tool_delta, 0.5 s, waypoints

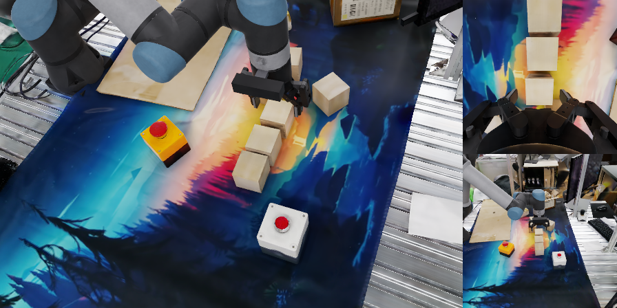R -28 702 538, 0 100 0, -92 0 38, 85. Camera 770, -15 84 52, 98 18 0

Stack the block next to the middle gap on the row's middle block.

R499502523499500501460
